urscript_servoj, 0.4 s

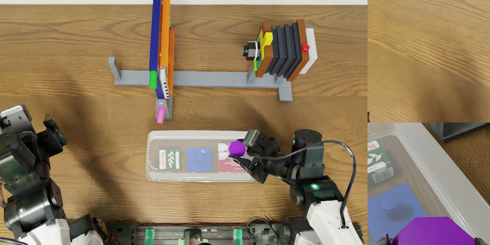R joints 5 49 17 -12 -45 -38, 215 -114 119, 44 75 -49, 86 -51 1, 43. L joints 27 38 37 -28 3 2, 244 370 226, 79 37 -50, 42 -91 -1, 70. Camera 22 31 890, 33 -1 -94, 0 -100 1
servoj([0.0857, 0.8553, 0.2947, -0.2106, -0.7912, -0.6567]) # right
rq_move(139) # right
servoj([0.4726, 0.6606, 0.6380, -0.4850, 0.0469, 0.0274]) # left
rq_move(68) # left

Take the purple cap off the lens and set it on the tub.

servoj([0.0857, 0.8598, 0.2992, -0.2166, -0.7860, -0.6607]) # right
rq_move(61) # right
rq_move(67) # left
